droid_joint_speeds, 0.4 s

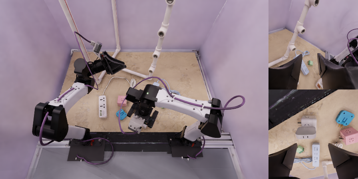R joints 65 91 81 -78 -12 -88, 119 -46 147, -18 10 -98, 45 89 1, 87. L joints -13 82 51 51 56 -47, 330 68 334, 33 -92 18, -85 -21 49, 43. Camera -108 10 855, 48 0 -88, 0 -100 0

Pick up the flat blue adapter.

[0.10, 0.46, 0.58, -0.04, 0.23, 0.43, 0.01, -0.01, 0.01, -0.01, 0.01, 0.00, 0.01, 0.50]
